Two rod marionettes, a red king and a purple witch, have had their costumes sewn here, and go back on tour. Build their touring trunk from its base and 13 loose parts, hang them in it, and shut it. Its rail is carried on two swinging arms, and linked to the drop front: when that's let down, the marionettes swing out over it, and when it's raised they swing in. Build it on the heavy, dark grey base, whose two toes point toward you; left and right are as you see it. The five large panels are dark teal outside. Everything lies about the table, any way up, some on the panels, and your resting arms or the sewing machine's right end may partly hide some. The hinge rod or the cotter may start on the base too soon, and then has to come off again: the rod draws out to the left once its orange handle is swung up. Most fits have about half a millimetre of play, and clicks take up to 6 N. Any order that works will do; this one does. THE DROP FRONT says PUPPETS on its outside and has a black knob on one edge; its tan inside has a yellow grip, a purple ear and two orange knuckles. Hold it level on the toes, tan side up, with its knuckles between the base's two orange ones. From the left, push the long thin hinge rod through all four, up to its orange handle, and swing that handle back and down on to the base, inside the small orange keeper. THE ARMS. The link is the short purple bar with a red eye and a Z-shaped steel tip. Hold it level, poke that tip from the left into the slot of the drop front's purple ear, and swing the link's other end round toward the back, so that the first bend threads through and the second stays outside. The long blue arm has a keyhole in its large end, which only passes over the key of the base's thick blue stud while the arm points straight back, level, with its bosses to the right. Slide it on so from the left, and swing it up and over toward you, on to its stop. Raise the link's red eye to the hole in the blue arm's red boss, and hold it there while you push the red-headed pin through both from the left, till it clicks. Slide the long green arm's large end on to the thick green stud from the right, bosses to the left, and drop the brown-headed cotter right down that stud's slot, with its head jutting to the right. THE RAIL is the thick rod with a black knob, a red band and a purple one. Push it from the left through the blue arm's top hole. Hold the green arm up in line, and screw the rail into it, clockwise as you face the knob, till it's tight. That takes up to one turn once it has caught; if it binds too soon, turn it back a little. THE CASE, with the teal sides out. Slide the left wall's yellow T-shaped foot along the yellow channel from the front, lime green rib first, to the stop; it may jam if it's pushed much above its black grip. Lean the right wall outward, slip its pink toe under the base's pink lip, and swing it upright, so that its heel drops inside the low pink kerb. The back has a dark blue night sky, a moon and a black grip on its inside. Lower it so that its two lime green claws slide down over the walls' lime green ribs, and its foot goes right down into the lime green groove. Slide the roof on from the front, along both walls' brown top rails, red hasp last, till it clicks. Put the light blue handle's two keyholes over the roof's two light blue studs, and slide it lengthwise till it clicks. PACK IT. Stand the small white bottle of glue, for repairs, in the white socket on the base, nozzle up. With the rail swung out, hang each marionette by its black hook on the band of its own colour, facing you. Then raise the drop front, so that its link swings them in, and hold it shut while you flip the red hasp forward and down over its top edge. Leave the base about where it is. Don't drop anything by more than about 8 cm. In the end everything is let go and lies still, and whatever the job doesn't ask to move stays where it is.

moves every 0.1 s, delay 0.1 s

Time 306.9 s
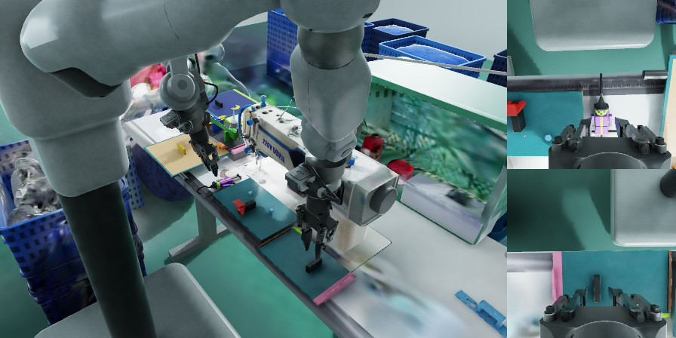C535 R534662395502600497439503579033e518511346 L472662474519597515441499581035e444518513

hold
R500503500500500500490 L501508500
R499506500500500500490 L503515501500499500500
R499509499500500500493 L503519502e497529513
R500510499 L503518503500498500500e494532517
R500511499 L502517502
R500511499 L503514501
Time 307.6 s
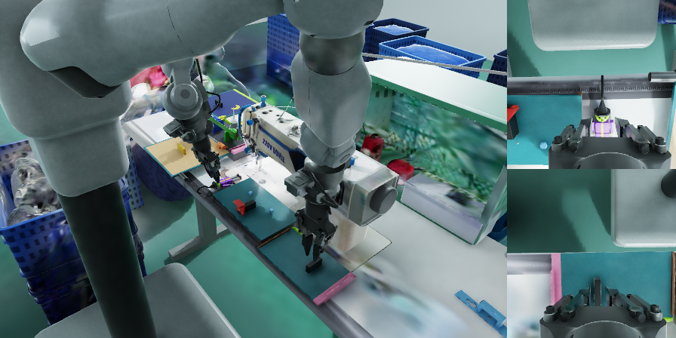C535 R534666395502600497439503579024e519513347 L473670475518597515440499580035e444528517

R499512499 L503510502e492521513
R500512499e505505510 L500506502e488523517
R500511500e505504511 L499504501
R500509499 L501502500
R499507499 L501502501e490516511
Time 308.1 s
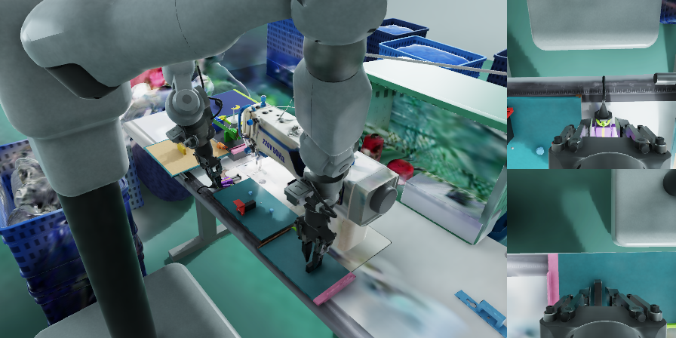C535 R534671395502600497439503579024e521515350 L474673475518597515440499580035e441536521

R500506500 L501502501e486521515
R500506500 L499504500
R500506500 L501503499
R500505501 L501502501e490516509
R501503501 L500501501e490515509
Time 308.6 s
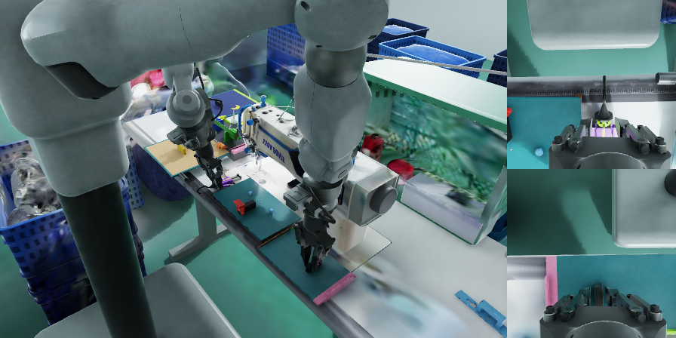C535 R534674395501600497439503579024e522517352 L475674475518597515440499580035e437542525

L498502500
hold
hold
hold
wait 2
R500500500500500500477 L500500501501500500465
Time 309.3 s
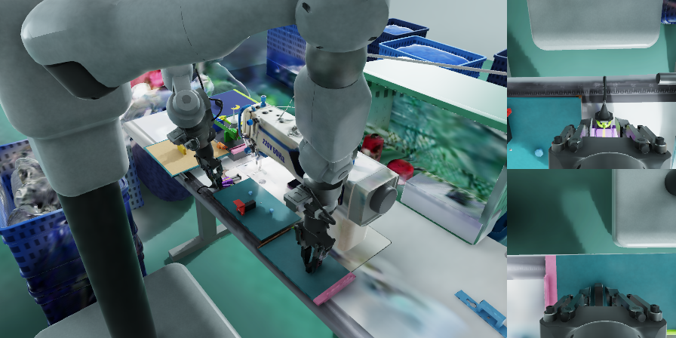C535 R534674395501600497439503579024e522517352 L474675475518597515440499580035e435545527

R500500500500500500477 L500500501501500500465
R500500500500500500486 L500500499500500500475
R500500500500500500490 L500500499500500500476
R500500500500500500490 L500500499500500500476
R500500500500500500490
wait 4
R500498499 L500492500
R500495498 L500485500
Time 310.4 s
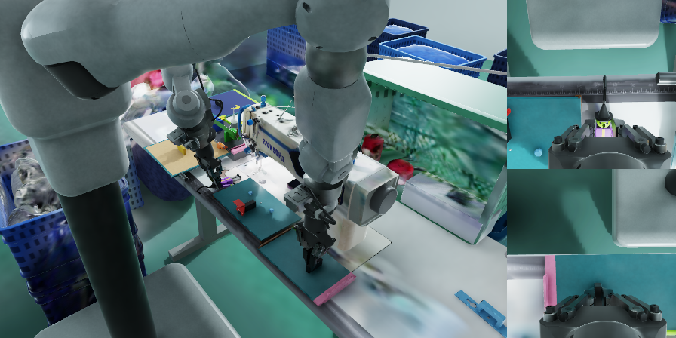C535 R534674395502600497439503579011e522517352 L474675475518597515440499580025e435545527

R500493497 L501480501
R498492497 L500480502e486498512
R498491497 L495473503498498496490e475497521
R498490497 L490468503496496492490
R498492497 L489474502497497493490
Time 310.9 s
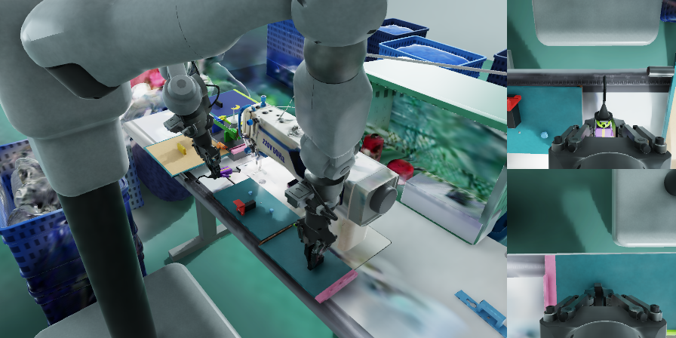C535 R534671394502600497439503579011e521515350 L473664476521597515438502578025e428542532

R498492498 L491473505495496491490
R497490497 L489470509493493488490e452495527
R498493498 L489479508496494492490e461501521
R494492499500502500490 L489485505494494492490
R489490498499503499490 L491484509491491489490
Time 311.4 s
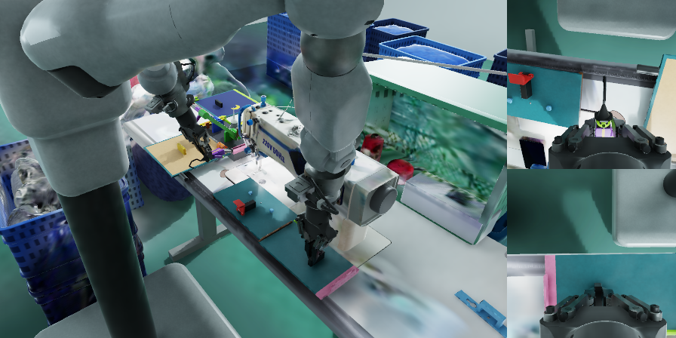C535 R534667393502600497439503579011e519512347 L470652480536593510433519571025e410539542

R476488501499505497490 L486488515490488489490
R467488503500508495490 L489491514490489489490e431518515
R460488505500509496490e493504481 L489498514489488491490e428524510
R461487506499510497490e496508485 L490501513487487491490
R463487512499510497490 L493502512487488491490
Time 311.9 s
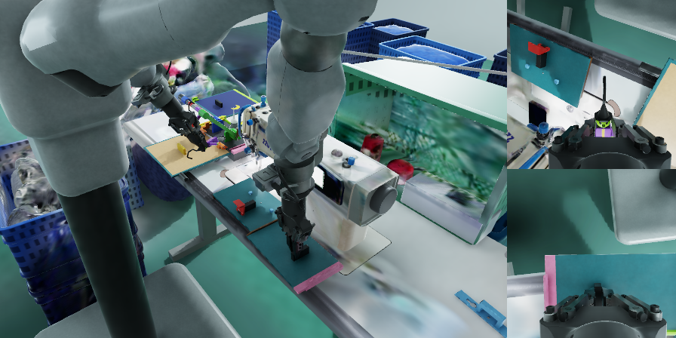C535 R524662393509599495448509585011e516510343 L465647487551586504426541554025e383544549

R465487513499510496490 L492505514488487492490
R467488514498510497490 L493506513488487493490
R470489516498510498490 L494507514487486494490e456513491
R476490520498509500490 L494506514487486494490e459512490
R477490522498509502490 L494506513487486494490
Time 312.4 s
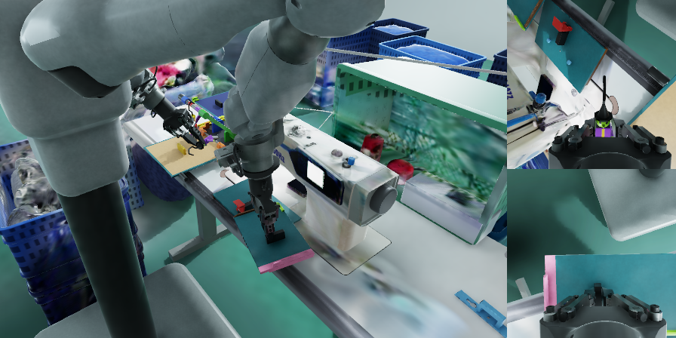C535 R509655400514598489471514595011e519513348 L463649493564577498426563522025e357550546

R482490525499509503490 L494505511488487494490
R484491527499509504490e508506519 L494505511488487495490
R487492524501508506490e504508506 L493504511487486495490
R487494522504506509490 L494502511487486495490
R488494518505506510490 L493501509488486495490
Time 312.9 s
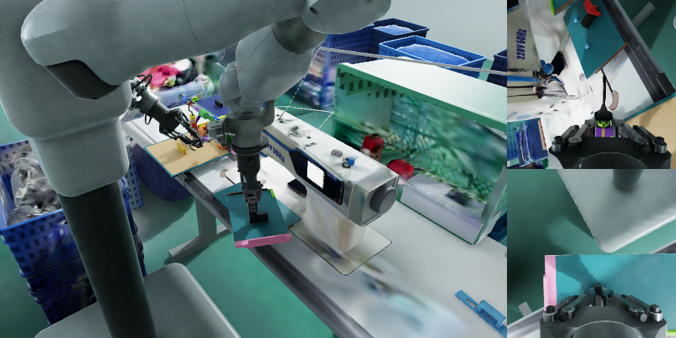C535 R500651412504599487485513598011e523515356 L460651499573569497432572488025e345552542

R490494517505507510490 L494499508488486495490
R489494515505506510490 L493498507487487495490
R489494513506505510490 L494496508487487494490
R489494511506505510490 L494495509488486494490
R490494509506505510490 L494495507488486495490
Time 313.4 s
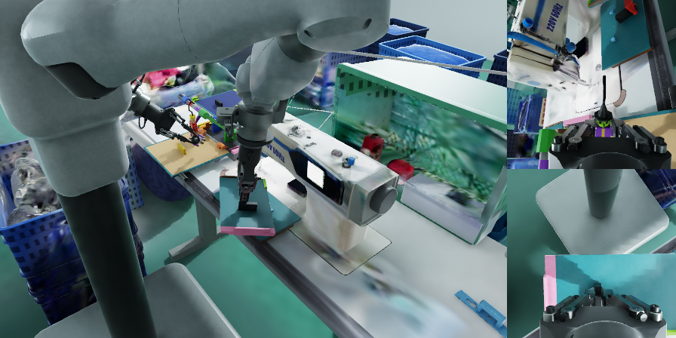C535 R493648419487599495491504600011e522517350 L457650502579562500444572459025e339552540

R491493509507505509490 L494493506488486494490
R490493508507505509490 L494492506488486493490
R489493506508505510490 L494492506488487493490
R490494505508505510490 L495492506488487493490
R491494505508505510490 L496492507488486493490
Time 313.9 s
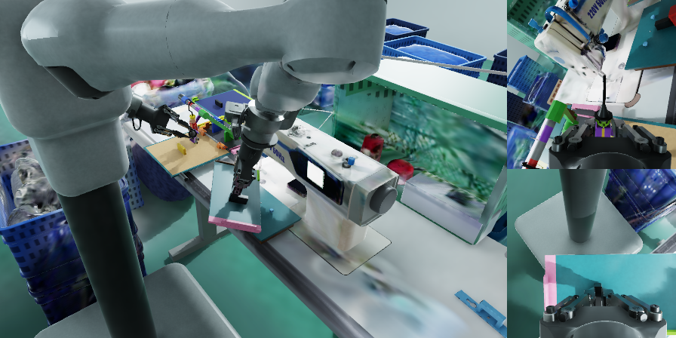C535 R487645423469595509500490600011e518523338 L454646506585552509468564431025e335552538

R491493505507505509490 L496493506488486493490
R492493504507506509490 L496493507488487492490
R491493504508506509490 L497494507488487491490
R492494503509506509490 L497496508489487491490
R492493502509506509490 L498497508489487492478
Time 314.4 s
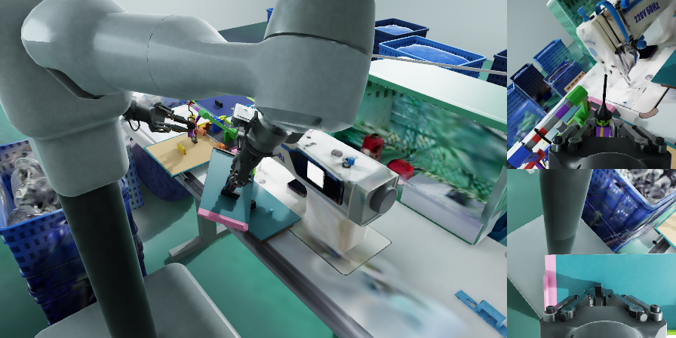C535 R482642426456587524510478597011e512529327 L452643510588542520496550414023e335553537

R493493502508507508490 L498499508489487492478
R493493503508508507490 L500499508489487491478
R493493503509508507490 L500501508489487491490
R493493502509507507490 L500501509490487491490
R495495501505505504490 L499501505494492495490
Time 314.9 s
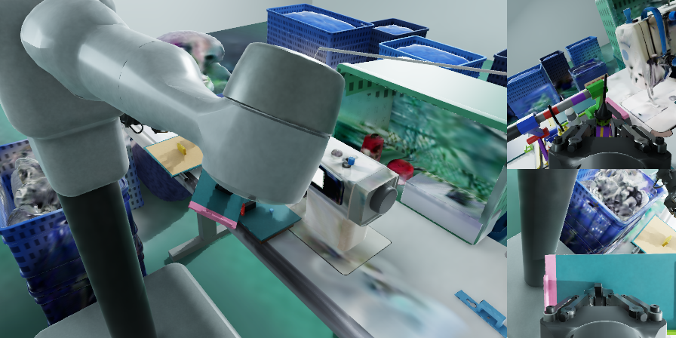C535 R479638427450576541524466591011e502538314 L452642514588534534524531408023e338559538

R497496501505506502490 L500502505495492495490
R496495502506506502490 L500501507493490493490
R495495502506506503490 L501502504493492494490
R496495502505507502490 L500502505493490495490
R495495502506508501490 L500501506492488493490
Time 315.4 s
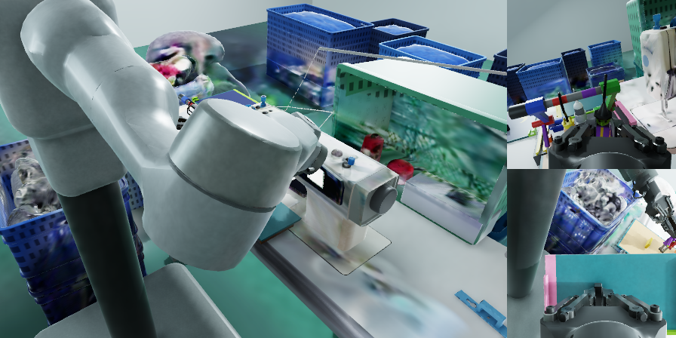C535 R478637427451570552533460586011e493545307 L452643516586529542538518409023e342565538

R496495502505506501490 L501501503494492494490
R496495501505508500490 L500502504494490495490
R498495502505510499490 L499501505492486493490
R496495502504507500490 L501501500494491495490e501518493
R497497501502503500490 L500501500498498499480e495507495
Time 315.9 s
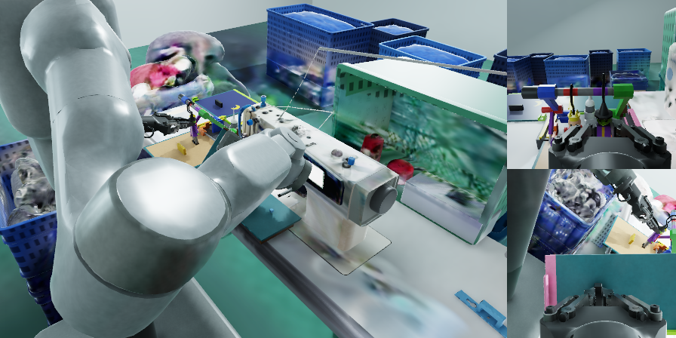C535 R477636428460566563544453577011e476554298 L452644518579526556558501419021e348573537

R498498501 L499500502500500500480
R498498501 L498500503501499500480
R499498501
R498499501
R498499501
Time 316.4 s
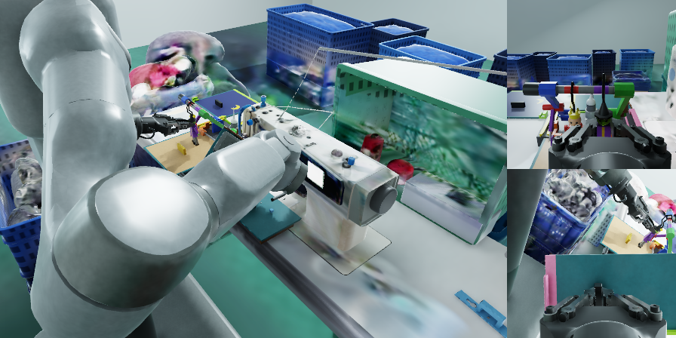C535 R477635428461566565546453575011e473556297 L452644518578526557559500419021e347575536

hold
hold
hold
L504502504499496502504
L508505508497493504500
L513502507498496501500
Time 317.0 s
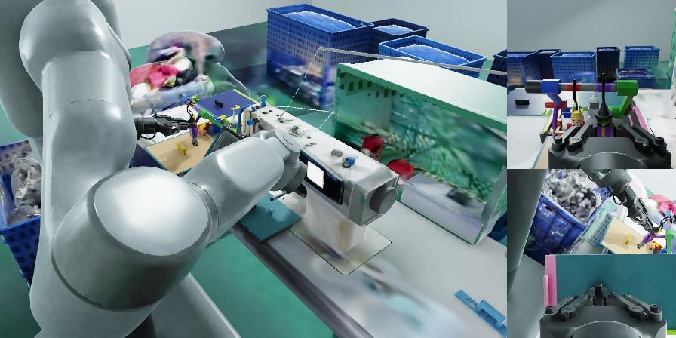C535 R477635428461565565546452575011e473556297 L452646519575529560562501422021e347576535

L513500507e497507495
L508502505e492506494
L503505504
L502506503
L503505503
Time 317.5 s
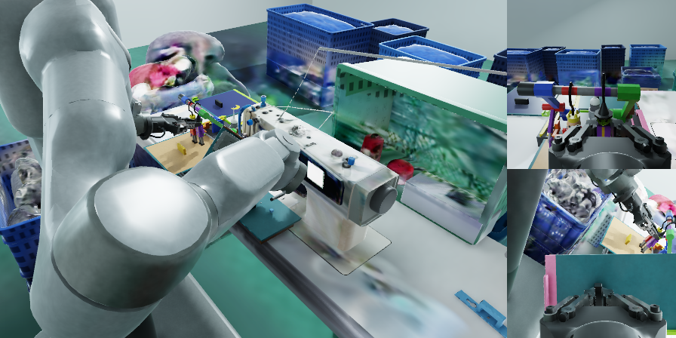C535 R477635428461565565546452575011e473556297 L456646522574529561564500423021e348579534

L502503501
L502503500e493506494
L502504500e492507492
L500507500
L500505500
